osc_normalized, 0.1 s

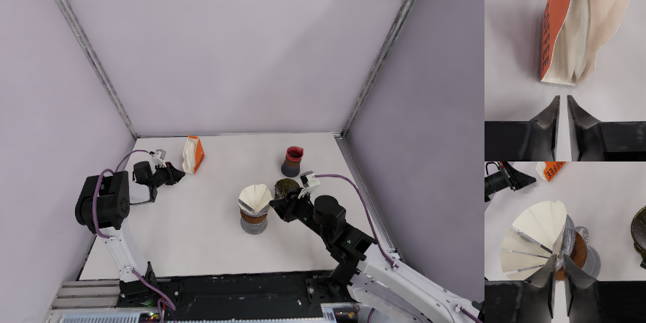R 224 -105 198, 77 60 -23, 45 -76 -47, 9. L 468 277 44, 82 -48 -32, -33 -85 41, 9. Camera -118 1 808, 65 0 -76, -2 -100 -1

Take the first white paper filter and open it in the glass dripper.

[-0.048, -0.019, 0.059, 0.006, -0.005, 0.002, 0.81, 0.028, -0.018, -0.003, 0.036, -0.016, 0.024, 0.77]
